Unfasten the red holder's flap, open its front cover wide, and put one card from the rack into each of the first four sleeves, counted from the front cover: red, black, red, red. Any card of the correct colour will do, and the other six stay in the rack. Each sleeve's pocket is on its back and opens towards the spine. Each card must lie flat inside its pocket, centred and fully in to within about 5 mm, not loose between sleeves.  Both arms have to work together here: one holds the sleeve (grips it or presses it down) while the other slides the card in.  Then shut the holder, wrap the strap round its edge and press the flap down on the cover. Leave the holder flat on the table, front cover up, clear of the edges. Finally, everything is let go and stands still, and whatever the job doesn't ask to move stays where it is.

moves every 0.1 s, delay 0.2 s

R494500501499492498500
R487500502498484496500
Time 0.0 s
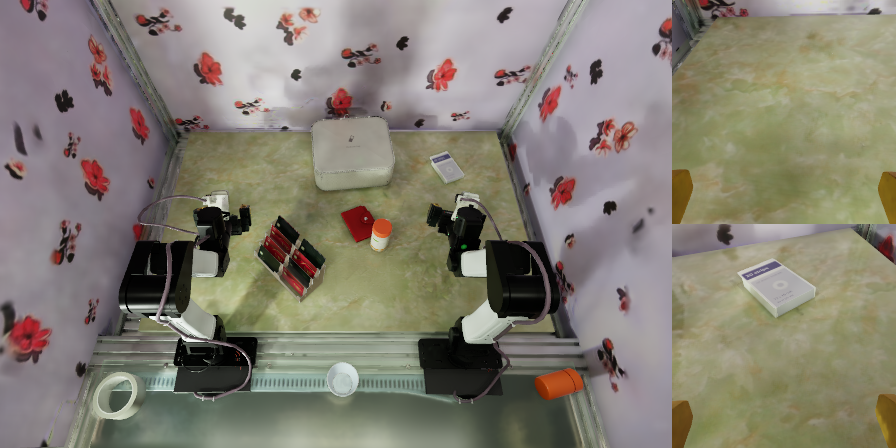C559 R583722391516543589598504481093 L417721393488541590599506510093

R481500502497477495494
R478498503497473494494
R476495504497471493494
R474491507499469493500
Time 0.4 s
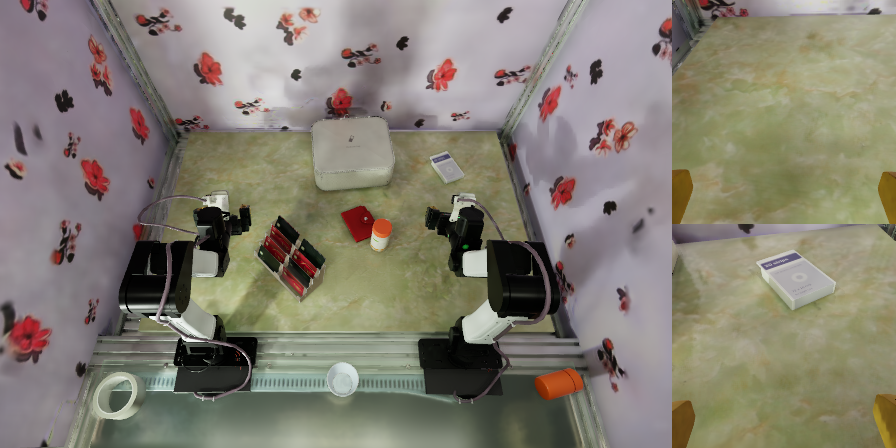C559 R580724391505546589600502493089 L417721393488541590599506510093

R473488507499469493495
R474489506499468493500
R473491504499468493495
R474493502498468494500
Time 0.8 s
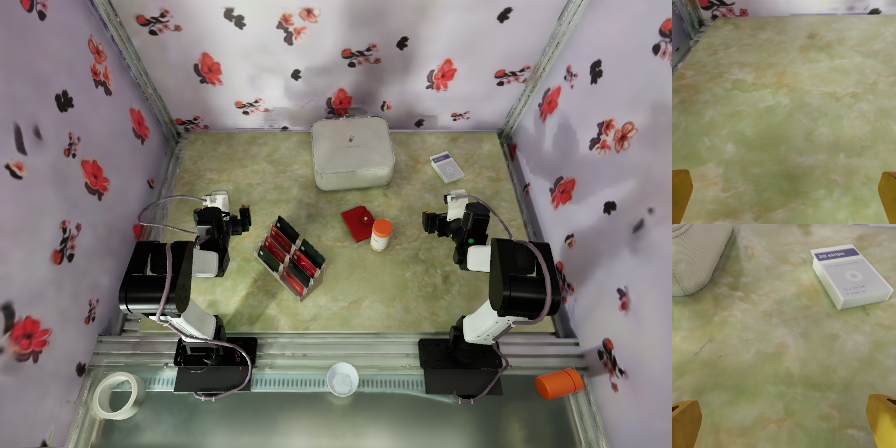C559 R574724392484550585598497520083 L417721393488541590599506510093

R474497500497468494495
R474500498496468494500
R474503496495469494495
R474503495494469494500
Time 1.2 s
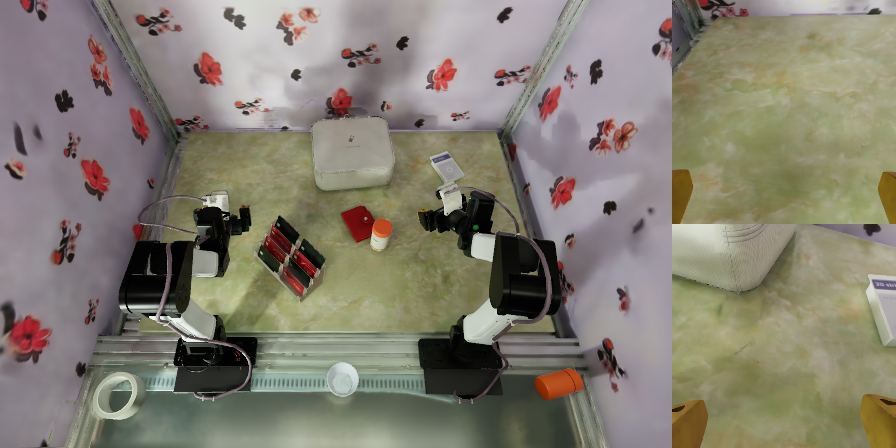C559 R567721395462553576586491550076 L417721393488541590599506510093

R475503495494469495500
R474503493494468495500
R474504491494468495494
R474504489493468496494
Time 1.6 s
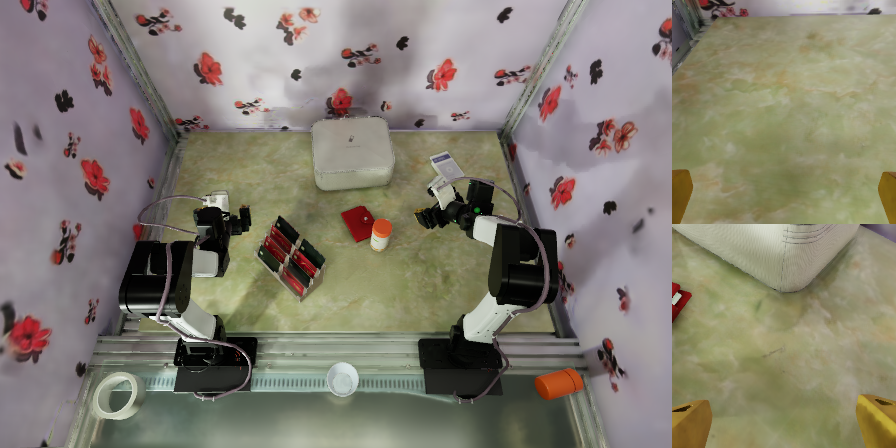C559 R562721397447559561569488571073 L417721393488541590599506510093

R472504487493468496494
R471503486492467496500
R471503483491468497495
R472503483491468497500
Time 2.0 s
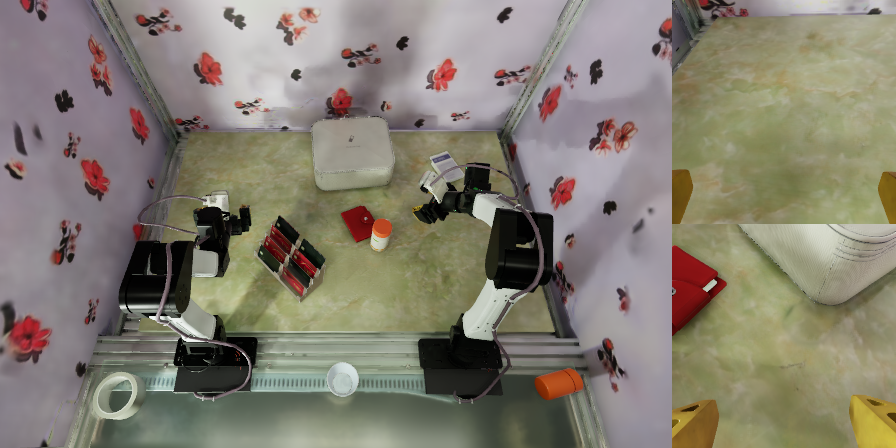C559 R557721398438564546549486586065 L417721393488541590599506510093

R473504480490468497500
R473503479490468497500
R474503478489469497500
R475502477488469497500
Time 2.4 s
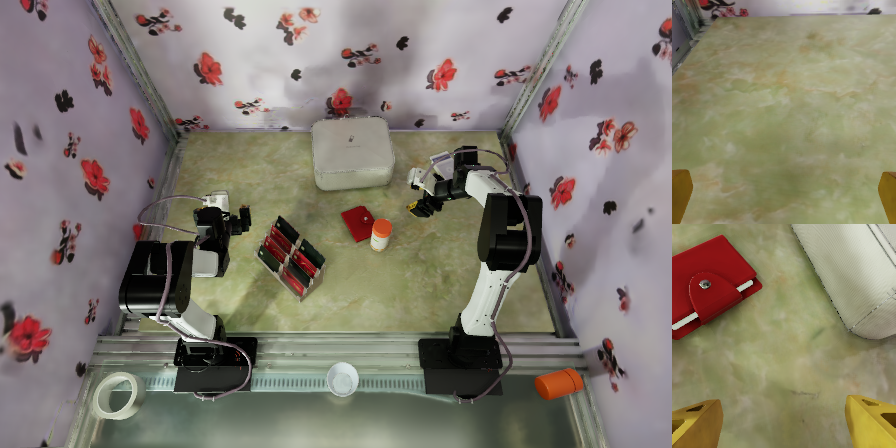C559 R550721401433571522517485597061 L417721393488541590599506510093

R477503476488470496500
R479504475487470495500
R481506472486471494500
R482507471486471493500
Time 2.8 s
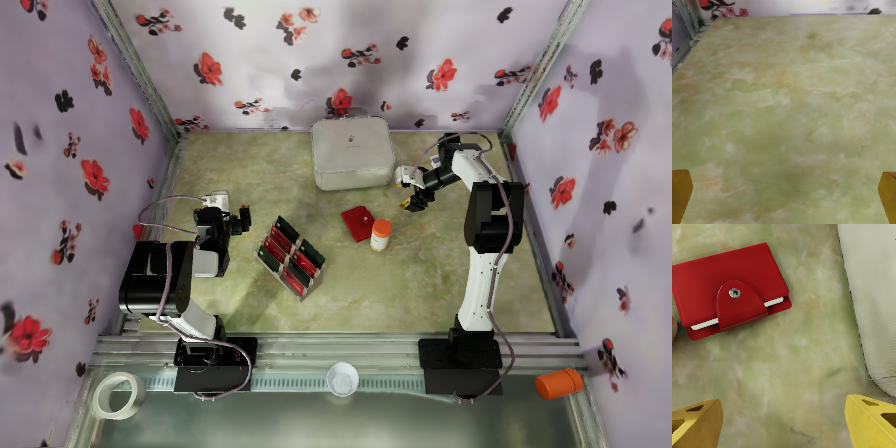C559 R543721402433574504491487599061 L417721393488541590599506510093

R489505470486479495500
R492506469486485496500
R495505470487490497500
R494506476488492498500
